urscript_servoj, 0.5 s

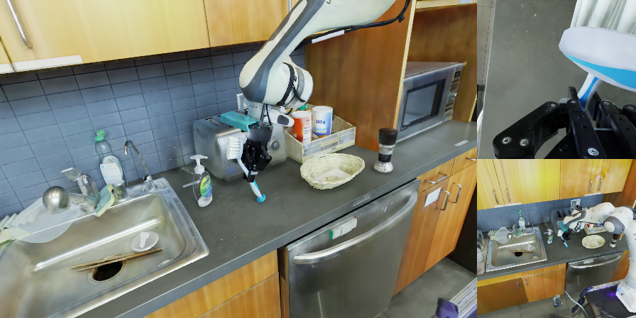R joints 31 31 -7 -107 37 141 84, 586 321 107, -1 35 -94, 100 3 0, 18. Camera 1 642 479, 81 -41 -42, -49 -86 -11
servoj([0.5344, 0.5451, -0.1214, -1.8672, 0.6447, 2.4620, 1.4638])
rq_move(201)

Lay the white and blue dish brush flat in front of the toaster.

servoj([0.8368, 0.6334, -0.3595, -1.7465, 0.1482, 2.3039, 1.9131])
rq_move(254)
